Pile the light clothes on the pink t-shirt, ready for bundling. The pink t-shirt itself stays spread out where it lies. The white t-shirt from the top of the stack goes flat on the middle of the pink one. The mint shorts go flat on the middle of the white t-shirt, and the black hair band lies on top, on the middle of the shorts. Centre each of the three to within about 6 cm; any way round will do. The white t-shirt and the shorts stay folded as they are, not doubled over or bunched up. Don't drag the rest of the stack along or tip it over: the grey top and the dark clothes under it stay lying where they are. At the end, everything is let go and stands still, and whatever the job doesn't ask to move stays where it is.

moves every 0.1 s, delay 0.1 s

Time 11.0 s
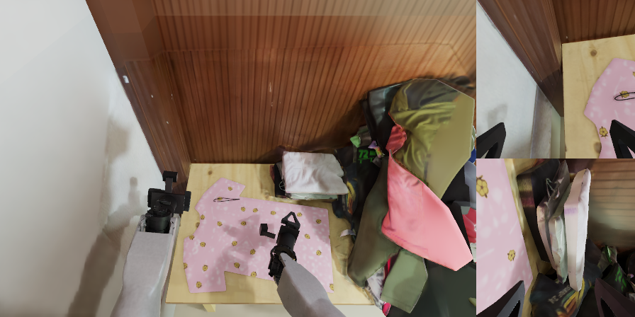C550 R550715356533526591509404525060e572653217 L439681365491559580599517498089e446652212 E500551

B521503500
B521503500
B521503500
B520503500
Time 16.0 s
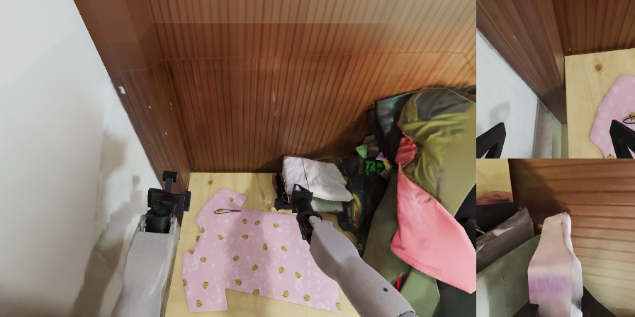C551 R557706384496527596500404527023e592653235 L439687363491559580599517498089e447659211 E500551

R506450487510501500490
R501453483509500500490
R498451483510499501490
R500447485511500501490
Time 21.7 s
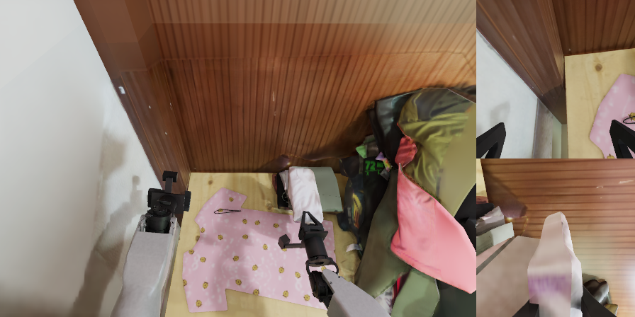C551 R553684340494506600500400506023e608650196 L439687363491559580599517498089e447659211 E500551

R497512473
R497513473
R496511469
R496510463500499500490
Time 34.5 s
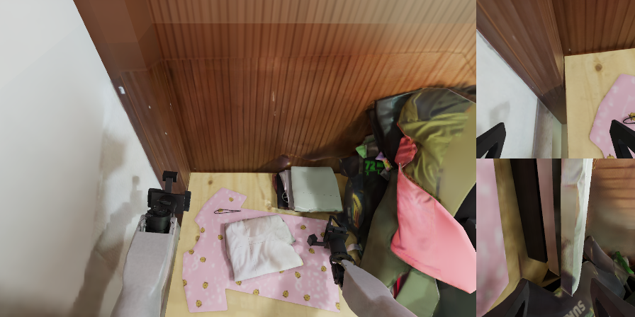C551 R592732359508517598500401517053e602652223 L439687363491559580599517498089e447659211 E500551

R494497526
R495500519
R497500512
R498500507
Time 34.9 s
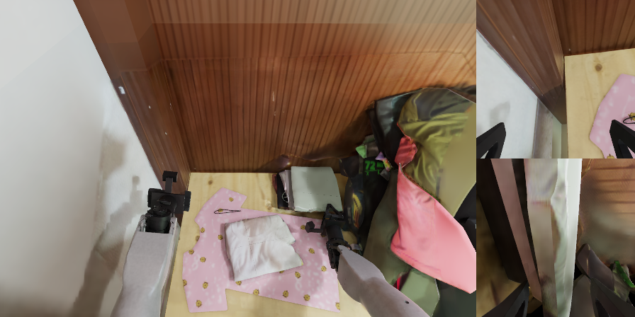C551 R592729370508515599501401515053e598652233 L439687363491559580599517498089e447659211 E500551

R497494504
R497489501
R497485502
R499484503
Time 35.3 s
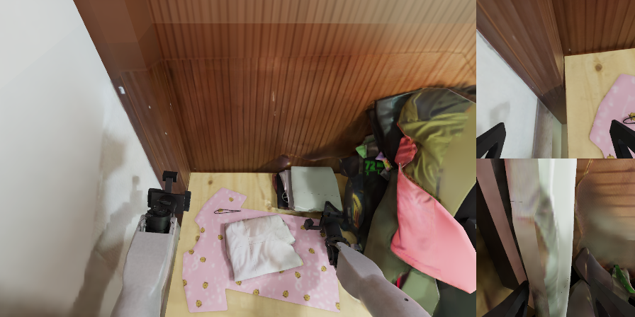C551 R589727372507516598502401516053e599652233 L439687363491559580599517498089e447659211 E500551

R502493500499500499460
R503499498499500499460
R501501498500500500460
R500501498500500500479
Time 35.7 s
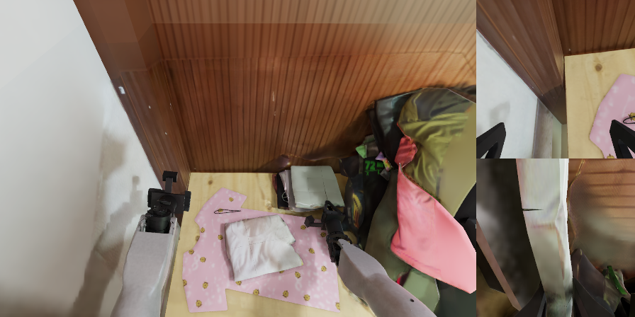C551 R590724373507516598501401516018e601651232 L439687363491559580599517498089e447659211 E500551

R499501498500500500486
R499501498500500500487
R499501499500500500487
hold
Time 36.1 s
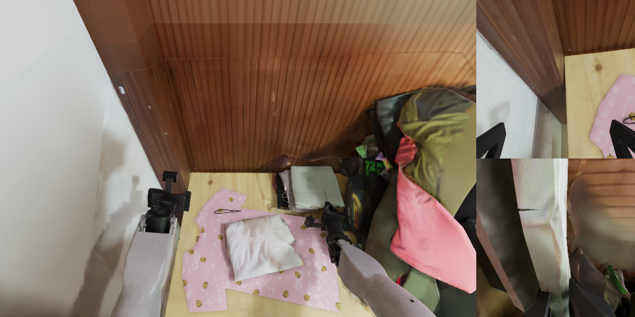C551 R590724372507517598501401517014e602651232 L439687363491559580599517498089e447659211 E500551

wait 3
R499484500
R498468500
R496457498
R500457497
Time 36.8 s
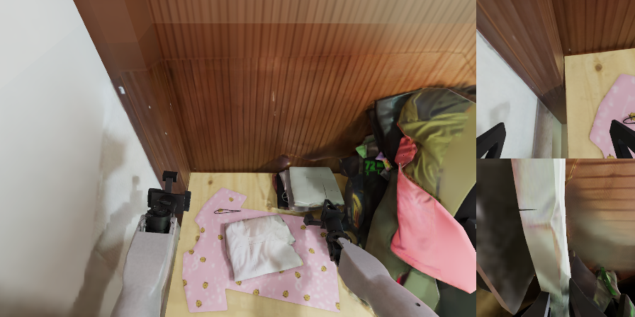C551 R588717372507517598502401517014e605650228 L439687363491559580599517498089e447659211 E500551

R496458492499498500490
R491459487497497500490
R488458481496496500490
R487457478496496500490
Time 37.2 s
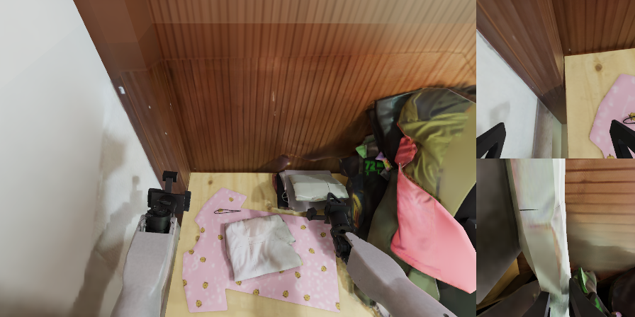C551 R585701369505520598501402520014e616646221 L439687363491559580599517498089e447659211 E500551

R486457477496496500490
R486457477496496500490
R491472486498497500490
R498487496
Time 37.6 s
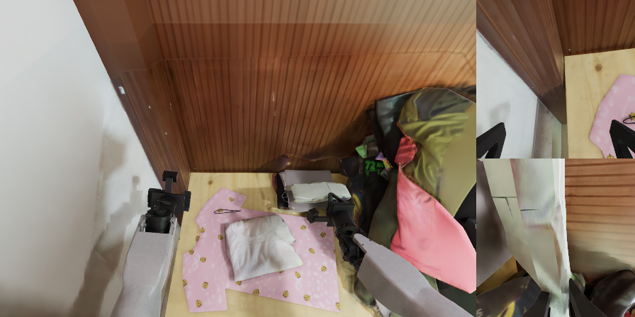C551 R579686360499527596500404527014e627641215 L439687363491559580599517498089e447659211 E500551

R503498502
hold
R498498501
R498497501
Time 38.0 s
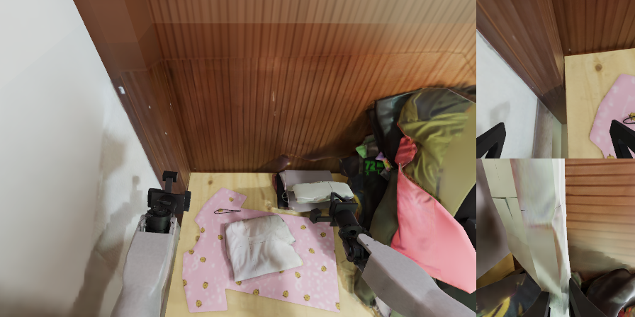C551 R581685359500528596499404528014e629639214 L439687363491559580599517498089e447659211 E500551

R498497501
R498498501
hold
hold
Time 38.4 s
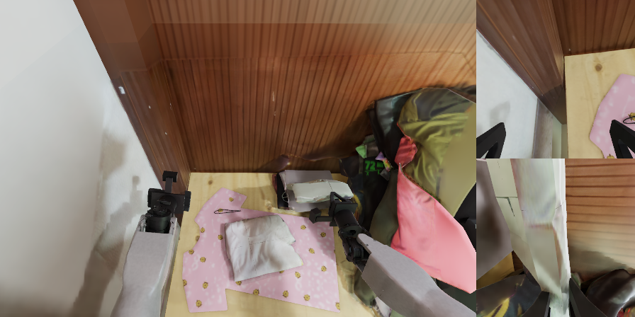C551 R581685359499527596499404527014e629639214 L439687363491559580599517498089e447659211 E500551

hold
hold
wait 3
R486502493500499500490
R473504488499497500490
